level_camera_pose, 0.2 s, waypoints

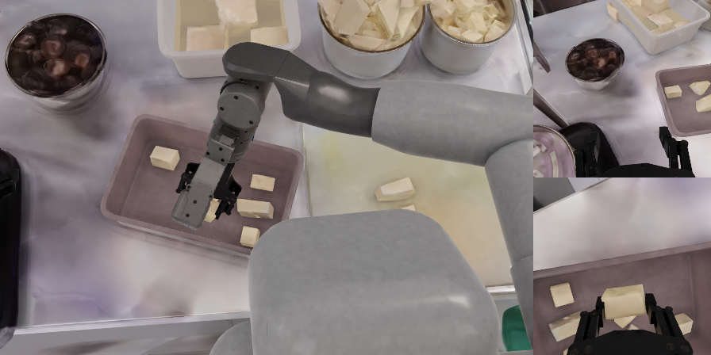R -100 967 377, -30 92 -24, -91 -20 36, 47. L -380 818 372, 27 57 77, 95 -1 -32, 72. Camera 1051, 0 92 40, 100 0 0
R475742344470592476409480536047 L405704343527557577595499468072

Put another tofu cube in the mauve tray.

R473748343471592475408479532046
